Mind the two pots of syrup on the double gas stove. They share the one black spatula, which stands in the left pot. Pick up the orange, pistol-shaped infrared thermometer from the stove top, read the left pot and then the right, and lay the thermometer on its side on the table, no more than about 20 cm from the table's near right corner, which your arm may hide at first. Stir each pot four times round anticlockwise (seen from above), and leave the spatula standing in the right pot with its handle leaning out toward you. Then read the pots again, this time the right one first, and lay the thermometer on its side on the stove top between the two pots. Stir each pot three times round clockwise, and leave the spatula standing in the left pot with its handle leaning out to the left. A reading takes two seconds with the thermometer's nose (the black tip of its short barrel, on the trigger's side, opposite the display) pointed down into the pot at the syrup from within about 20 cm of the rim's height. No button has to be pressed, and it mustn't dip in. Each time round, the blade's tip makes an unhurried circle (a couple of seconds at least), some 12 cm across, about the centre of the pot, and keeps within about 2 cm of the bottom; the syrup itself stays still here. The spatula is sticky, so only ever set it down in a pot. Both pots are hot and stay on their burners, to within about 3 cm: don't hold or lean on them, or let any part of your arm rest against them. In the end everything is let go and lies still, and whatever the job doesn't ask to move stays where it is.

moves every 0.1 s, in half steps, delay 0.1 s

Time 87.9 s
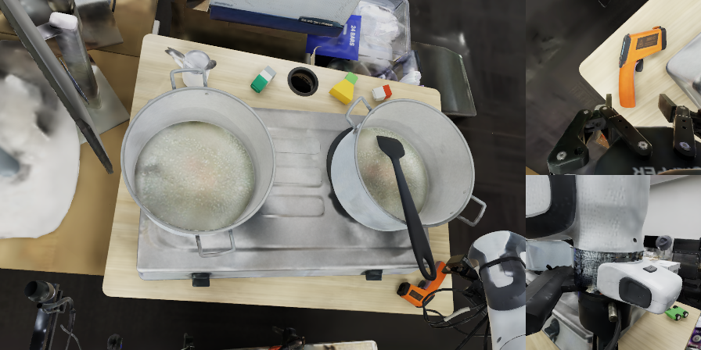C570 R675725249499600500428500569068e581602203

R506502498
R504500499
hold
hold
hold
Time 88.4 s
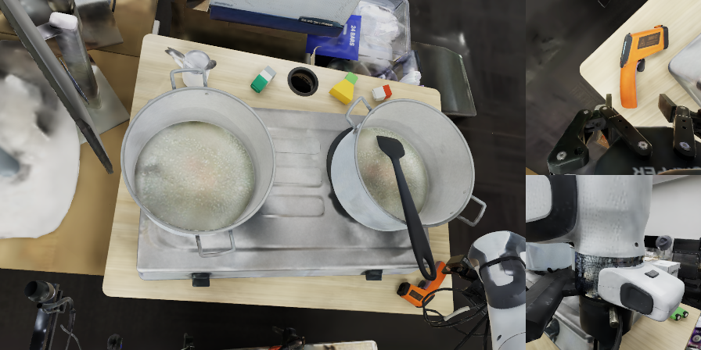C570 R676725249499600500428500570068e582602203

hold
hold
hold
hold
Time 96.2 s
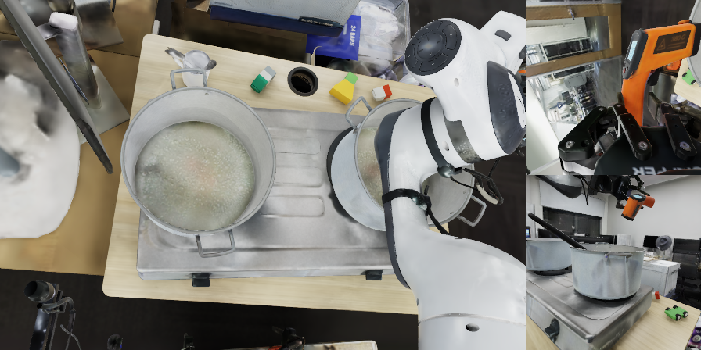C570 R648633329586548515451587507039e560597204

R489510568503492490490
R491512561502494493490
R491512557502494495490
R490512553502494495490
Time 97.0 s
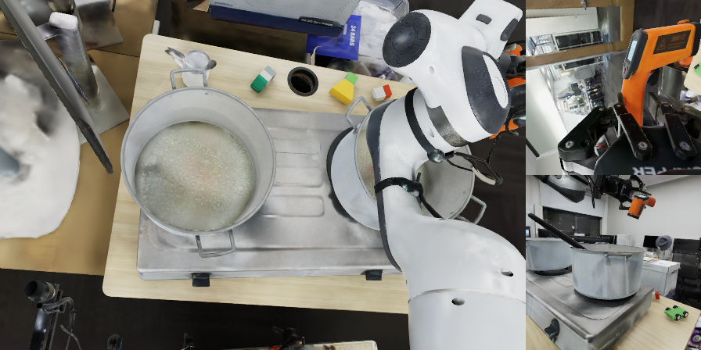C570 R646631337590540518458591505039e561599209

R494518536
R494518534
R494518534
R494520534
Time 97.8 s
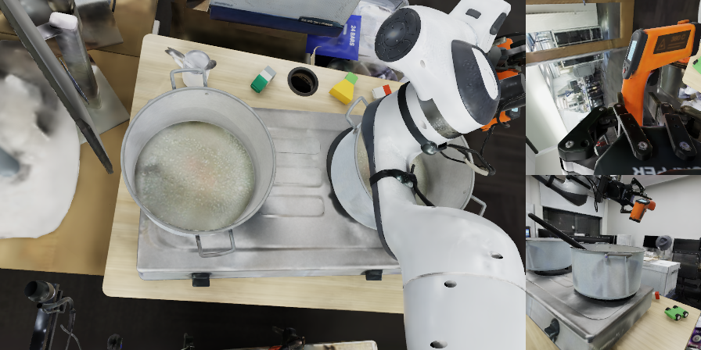C570 R645634342589540520458591504039e561601212

R502494499
R502496495
R502498493
R502500493
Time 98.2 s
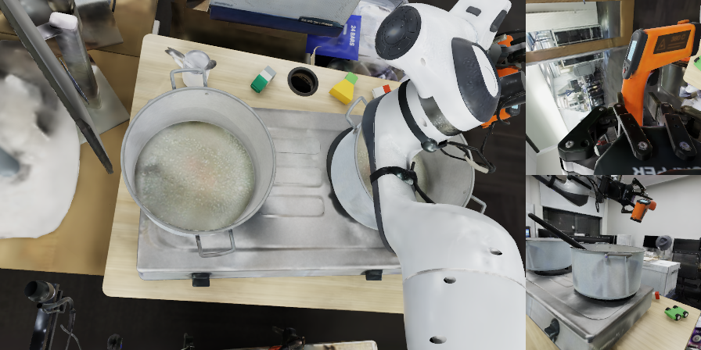C570 R645633343589540520458591505039e562601213

R500500494
R498502494
R498502494
R498502494
R498502494
R498502494
R498502494
R498500494
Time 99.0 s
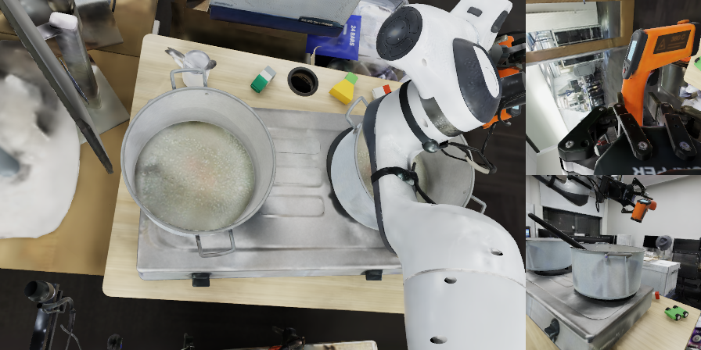C570 R645633343589540520458591505039e562601213

R499500496
hold
hold
hold
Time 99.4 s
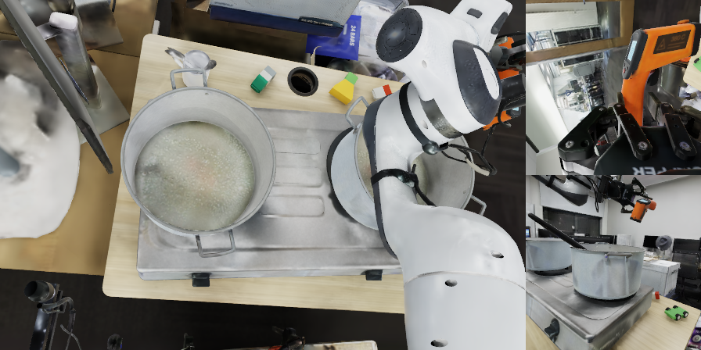C570 R645633342589540520458591505039e561601212

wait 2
R487500501
R477498500
R446496499
R424496497
R431496492
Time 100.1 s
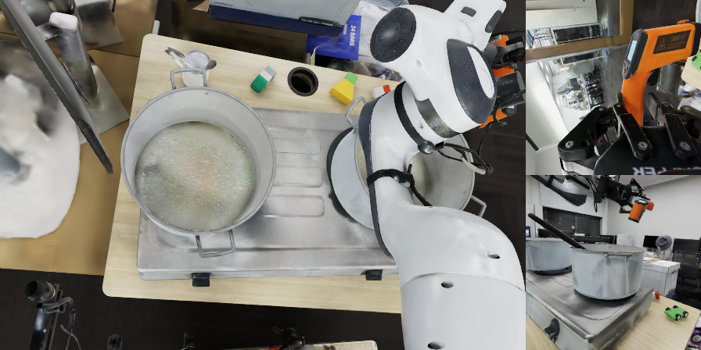C570 R641633343589540522458591504039e560601212

R422496487
R419496484
R410494483500504500490
R428496485
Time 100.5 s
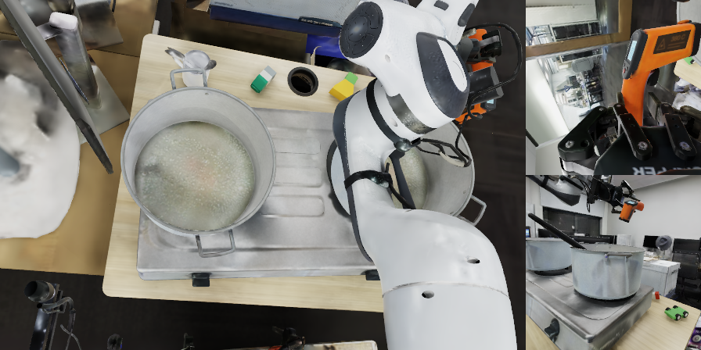C570 R629633344588540523458591504039e557600210

R427496483
R425496481500506500490
R414496481500506500490
R427496483498506501490
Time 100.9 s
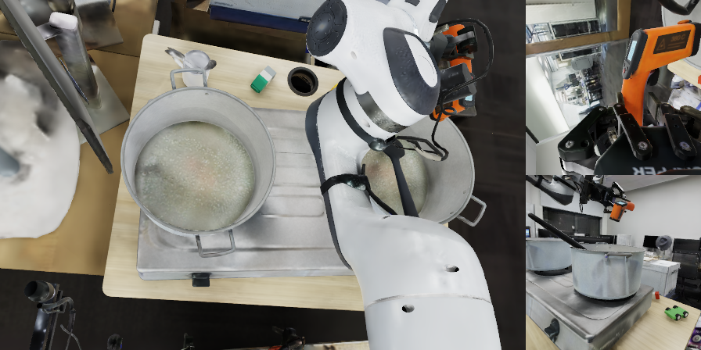C570 R617632344588540524458591503039e555599208

R423498484
R423498482498504501490
R412500482
R429502482
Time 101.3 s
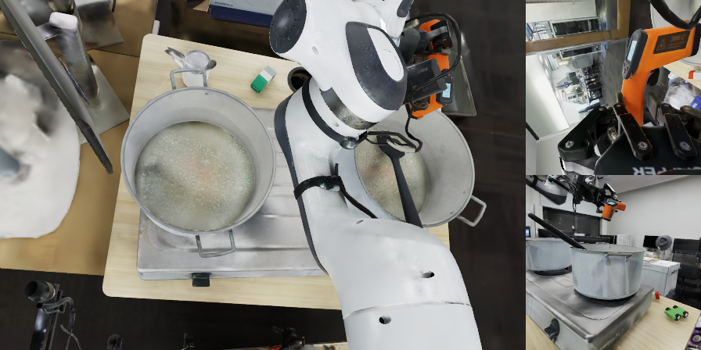C570 R605631343588540525458591503039e552598207

R425502481499502503490
R422502480499500503490
R412502478499500503490
R429502477
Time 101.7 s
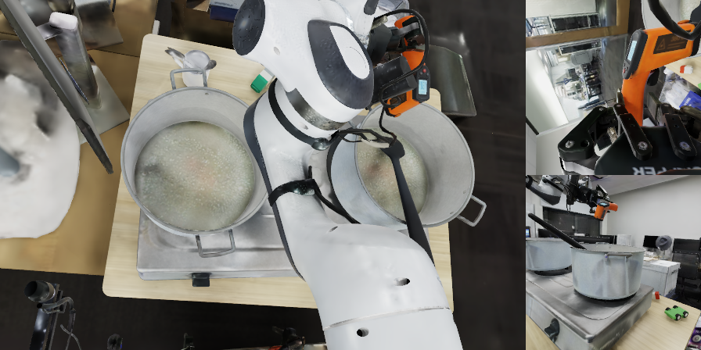C570 R593631343588540528458591502039e550598206

R425504477499500503490
R422506476499500503490
R412506476499498503490
R429504477
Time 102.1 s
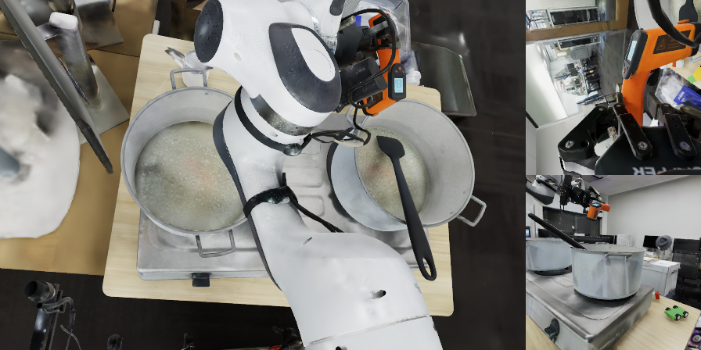C570 R581631342586539531459591500039e548597204

R425504477499500503490
R423504478499500503490
R414504477497500503490
R429504477
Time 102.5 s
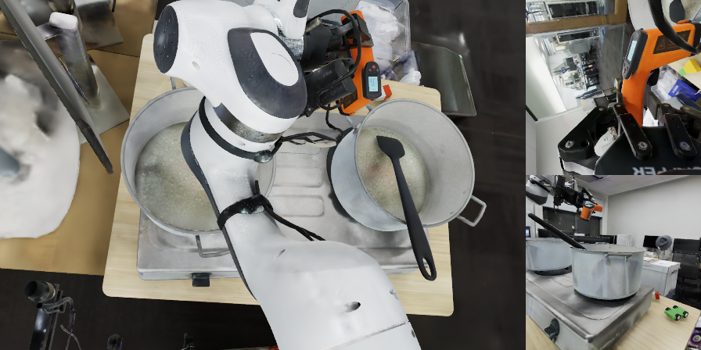C570 R569631341585539535459591499039e546597203

R427506476497500503490
R423504478499498503490
R414506477499498503490
R432506479497500503490
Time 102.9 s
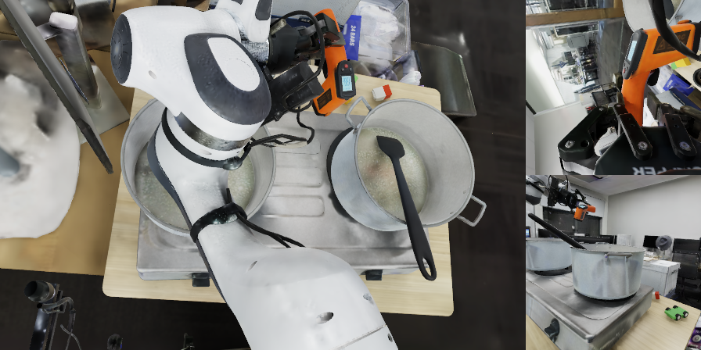C570 R557631340584539539459591497039e544597202

R429506476497498503490
R427508476497496503490
R422510474497494503490
R434510473
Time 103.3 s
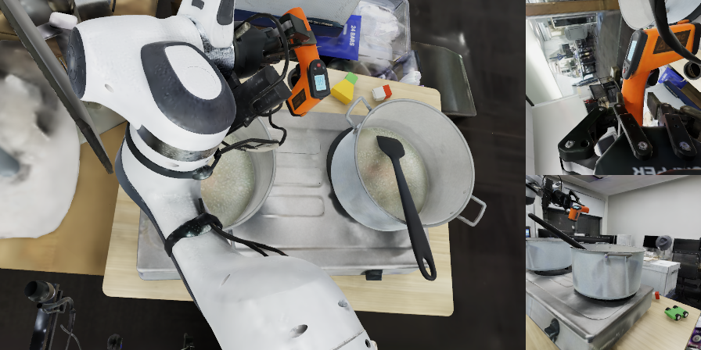C570 R545631339581539543459591494039e542597201

R444510472497498503490
R454508475497500503490
R460508474497500503490
R467508476499500503490
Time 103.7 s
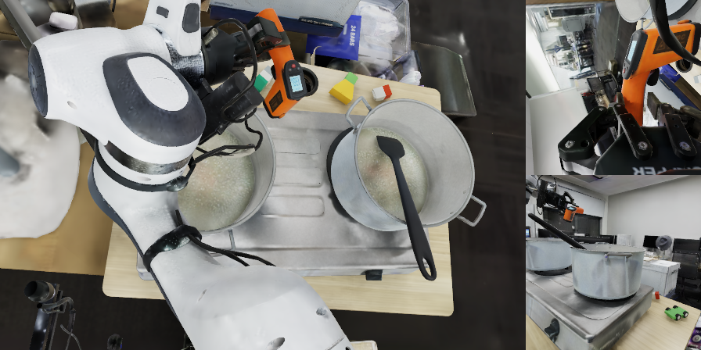C570 R536632337579539548460591492039e541597201

R472508476
R479506478
R481506479497502503490
R482504481
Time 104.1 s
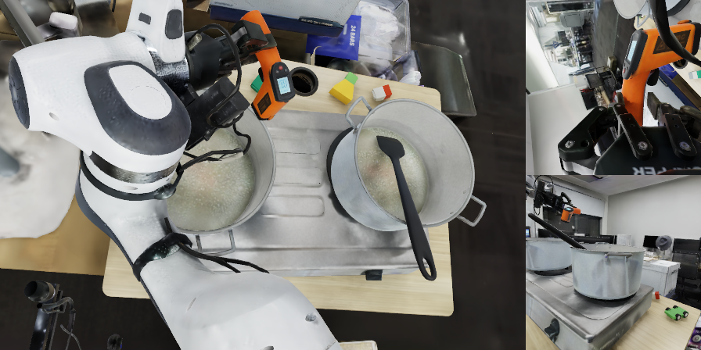C570 R531633336577539550460591491039e540597200

R482504481
R482504481497502503490
R489504483
R494504483497504503490
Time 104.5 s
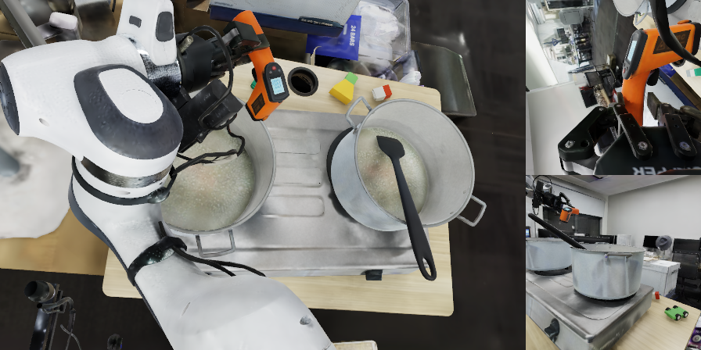C570 R529633336577539551460591491039e540597200

R498504484497506503490
R499506485497506503490
R499506485497506503490
R499504487499506503490
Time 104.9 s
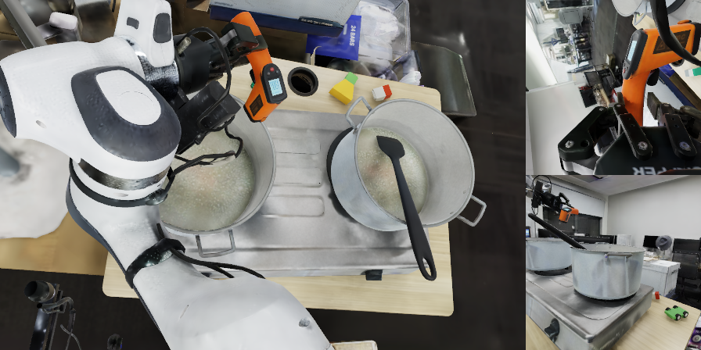C570 R528633335576540551459591490039e540597199

R501500491
R501498497
hold
R501498504
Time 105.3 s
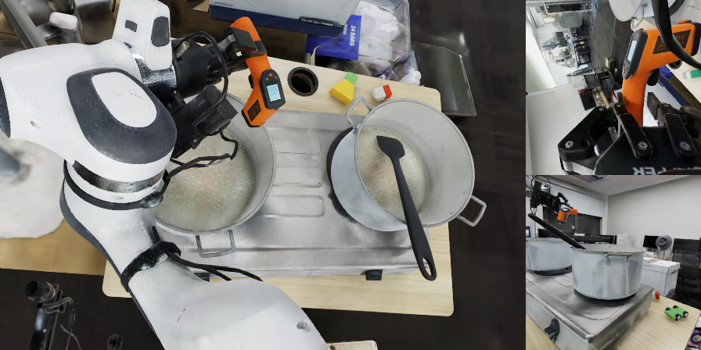C570 R528634333577540549459591491039e540596199

R501500504
R501500504
hold
R499500503
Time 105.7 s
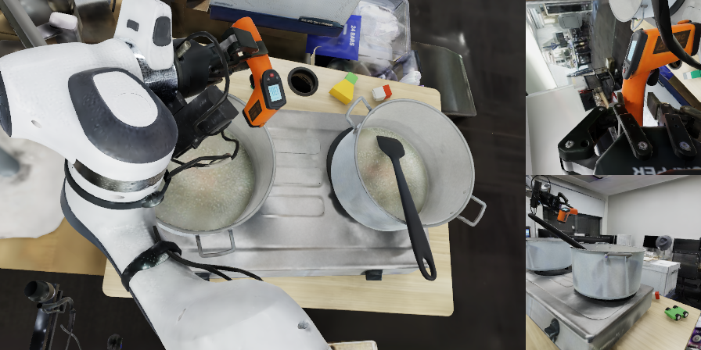C570 R528633333577540549458590491039e540596199

R497500503
R497500503
hold
hold
R499502503
R499502503
R499502503
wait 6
R507502491499502503490
R516502479498504505490
R532506456499510513490
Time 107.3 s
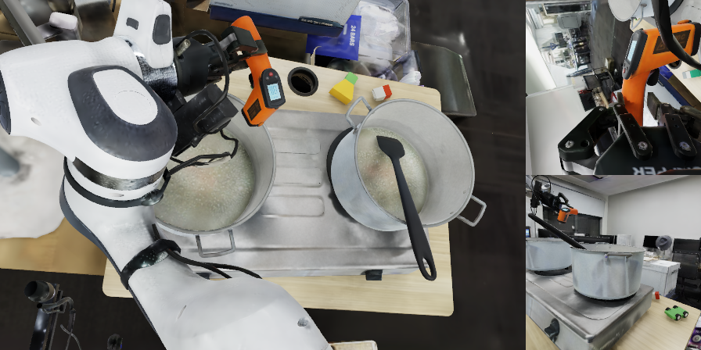C570 R528634333577541548457590491039e540596199

R550504434499514520490
R550500434501514519490
R558500422503516520490
R562506415504516522490
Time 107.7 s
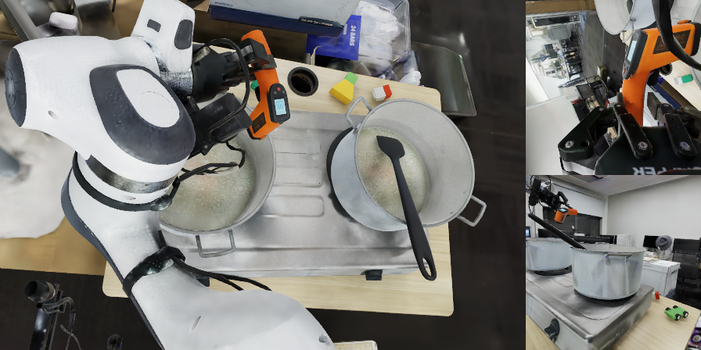C570 R532635328576550542449585492039e541595196

R567512406503518525490
R556512423503514518490
R559516424505512519490
R559522424504514522490
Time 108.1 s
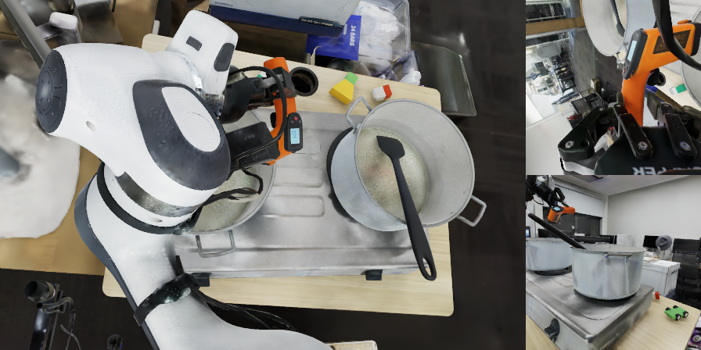C570 R540635317574558534439579497039e544593187

R566528420505514526490
R555522436506510521490
R558526438506510521490
R558532433505512524490
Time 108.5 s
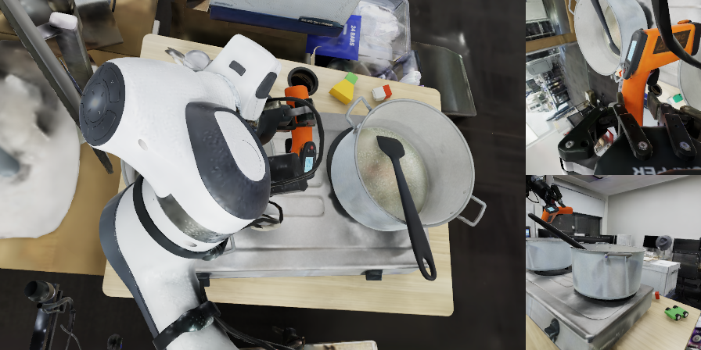C570 R548638308570566528431573501039e547592178

R565540428506514528490
R555532441506510521490
R556534440507510523490
R555538436507512523490
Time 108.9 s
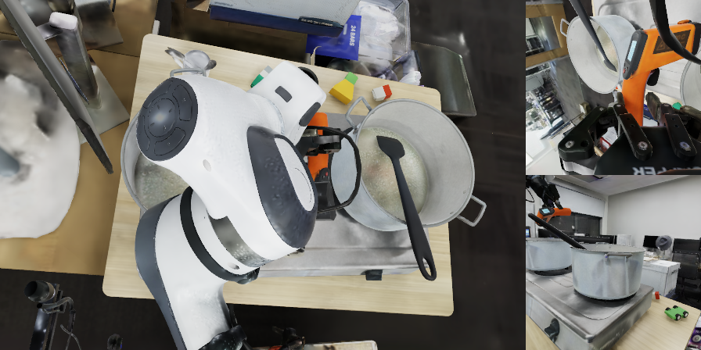C570 R556642299564573521424565507039e549592170

R561542430506514528490
R552534444506510521490
R549546449505512526490
R546560453504514528490
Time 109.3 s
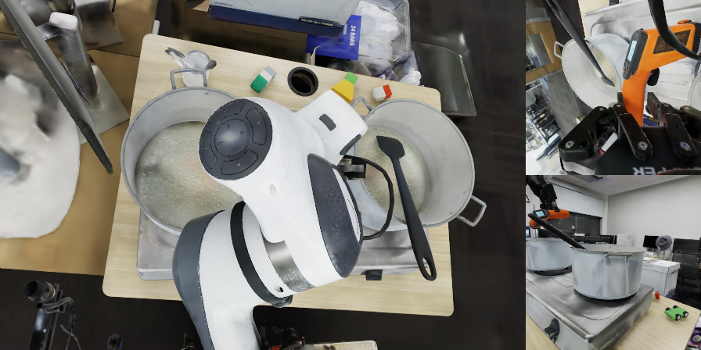C570 R563646291558580516418556513039e552593163

R544564458504514528490
R537578473505514530490
R527590486506516532490
R519594495503516531490
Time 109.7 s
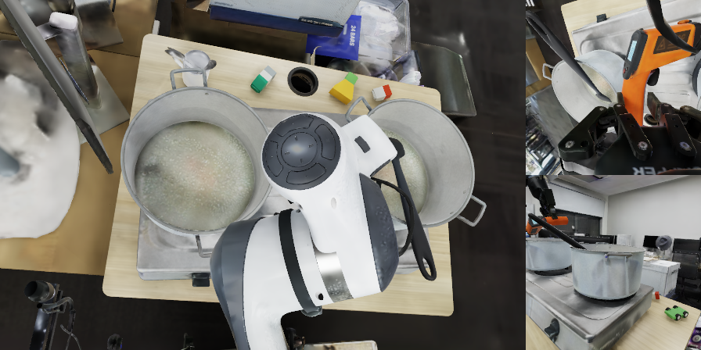C570 R569655286547588510413545520039e553594160

R512600504503518531490
R508602514502520529490
R504606522502520529490
R503584520504518522490
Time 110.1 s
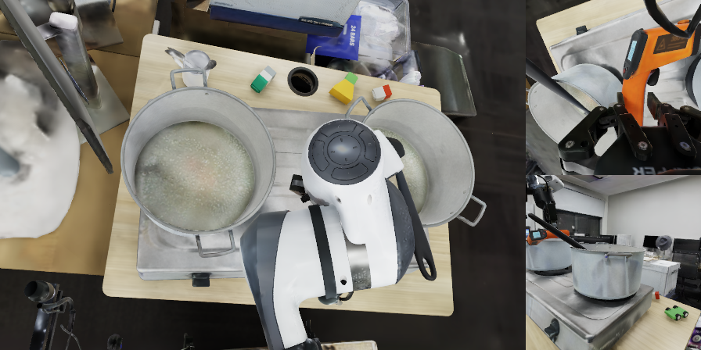C570 R571668285534594506409532527039e555593162

R503586520504518522490
R503588520503518525490
R504596522504520528490
R505580519504518522490
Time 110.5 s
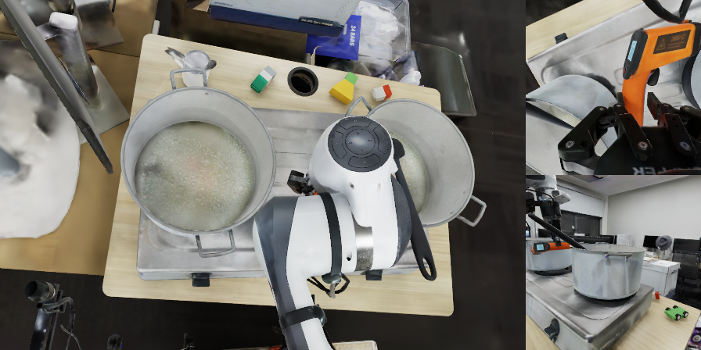C570 R571681288524597502408522534039e555592169

R507582519502518523490
R505586519502518523490
R503594520503518525490
R506574515503514518490
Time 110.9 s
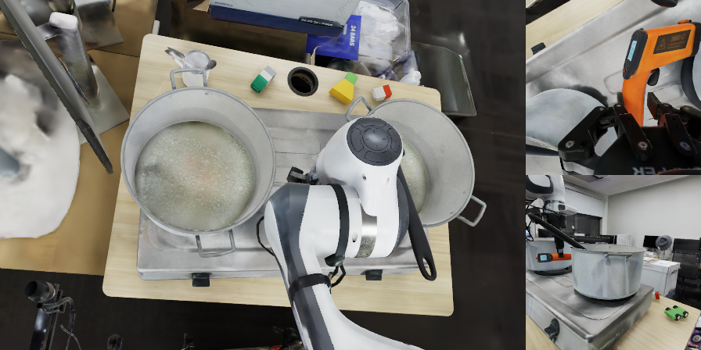C570 R571693291512599499410512542039e555592176

R507572512504510516490
R506564511503508514490
R505562509505508513490
R507556506504506511490
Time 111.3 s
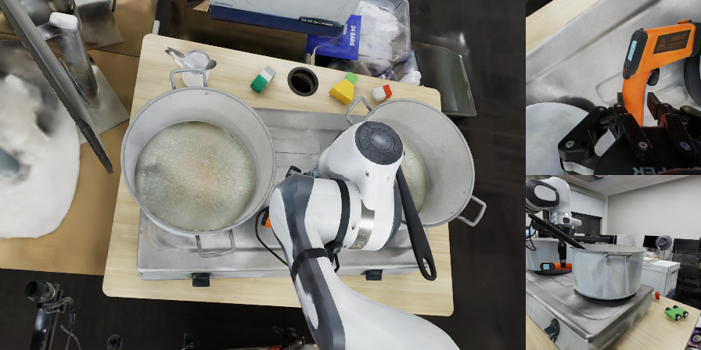C570 R571703293505600498412505547039e556592183

R506550504505504507490
R507542502504504505490
R506534500506502504490
R506528498506502504490
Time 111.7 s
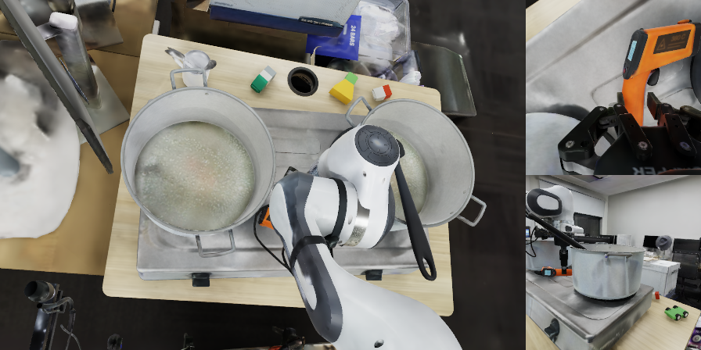C570 R571710294501600497413503549039e556593188

R506526498505502502490
R506520498
R506520498
R506522498505502502490
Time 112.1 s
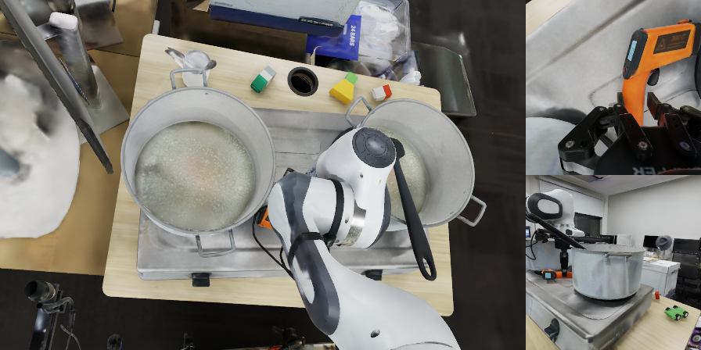C570 R571713294501600497413502549039e555593190

R505518496505502502490
R505514496505500502490
R505510496507500502490
R505506496507500502527
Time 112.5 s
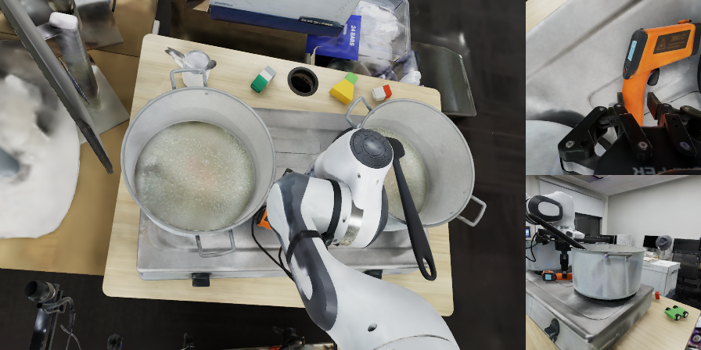C570 R571715294501600497413502549039e555593191

R505506496507502502527
R504506494505502502527
R503504492505500502520
R501502491503500501511
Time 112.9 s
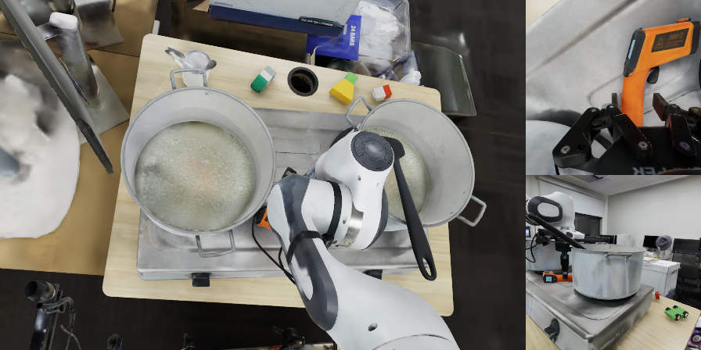C570 R572715294501600498413501550058e556593191

R499498492
R496496495
R497496499
hold
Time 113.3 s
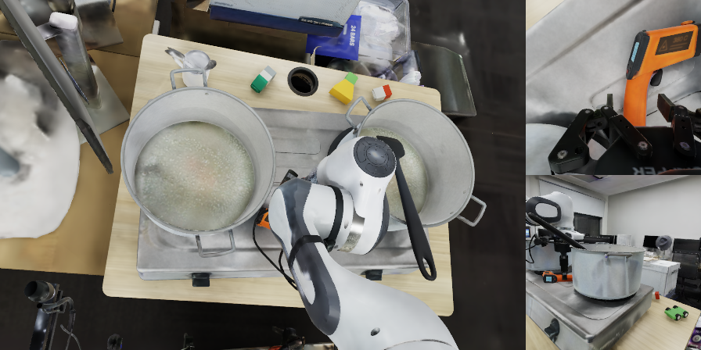C570 R572715293500600499413500550066e556593190

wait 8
R501492502
R501480502
R500452496
R503422490
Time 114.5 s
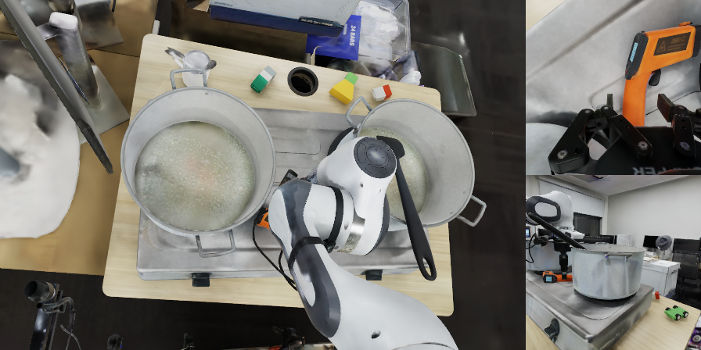C570 R572715293500600500413500550066e556593188

R504388471501500497500
R508364454
R512352431502500495500
R514350413504500494500
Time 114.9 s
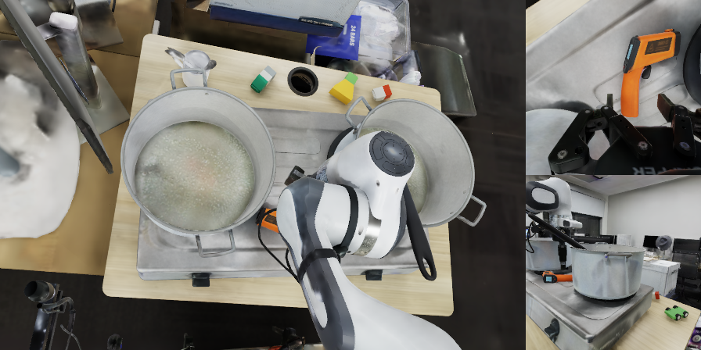C570 R571702292499600502413499549066e557592179

R518352401506500493500
R518358395507500491500
R526368400509498490500
R534376408510496488500
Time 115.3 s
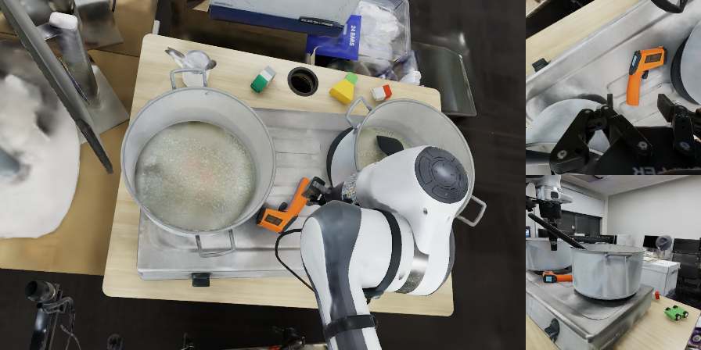C570 R573680281500600506412497547066e558594160

R557386431514492486500
R576394452516486485500
R600404477520480484500
R618410496521476481500
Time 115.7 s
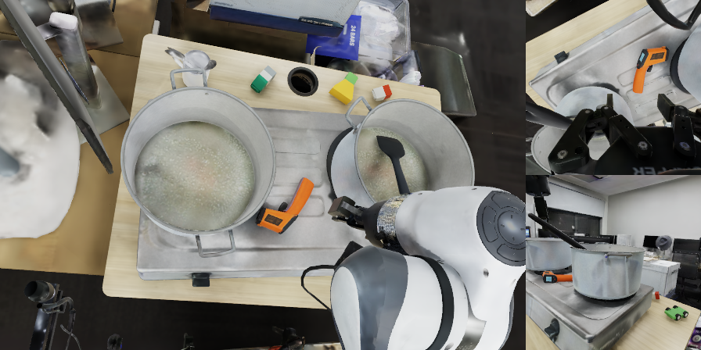C570 R580663273504599516410497543066e558598145

R620424502518478485500
R613436504514482486500
R598450504510486488500
R572462505507490489500
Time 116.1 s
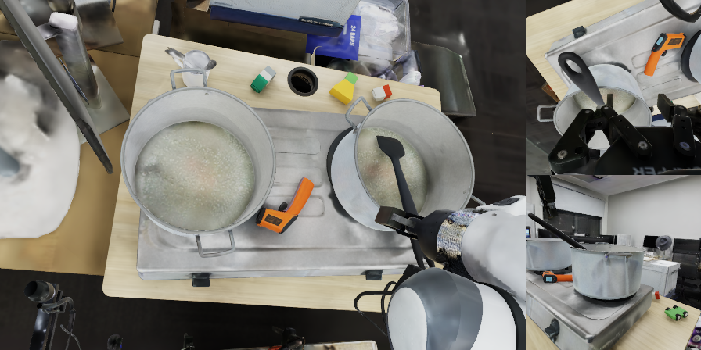C570 R596652273506596526406497533066e560601140

R562470500503492490500
R557476498501494491500
R557478498501494491500
R552480497499496492500
